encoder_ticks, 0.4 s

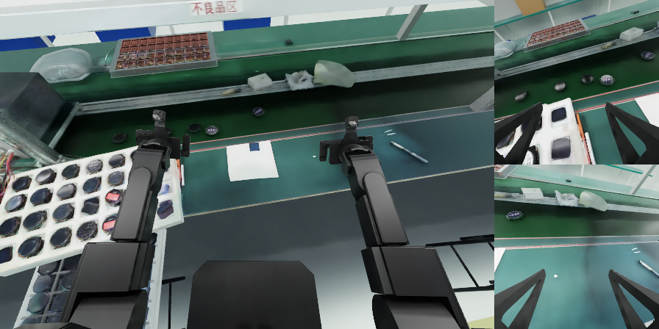R joints -5 9 1 -86 1 1 34, 606 -269 129, 84 -8 -54, 1 -99 16, 99. L joints 7 -10 0 87 0 -1 -34, 616 277 150, 86 9 -51, 0 -98 -18, 99. Torso joints 18. Base. Camera 219 25 647, 50 1 -86, 0 -100 -1
1986,2146,2054,1075,2055,2055,2433,99,2122,1936,2044,3035,2044,2038,1660,99,18,0,0,2048

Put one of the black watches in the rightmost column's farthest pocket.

1986,2146,2054,1075,2055,2055,2433,99,2122,1936,2044,3035,2044,2038,1660,99,18,20,1,2039
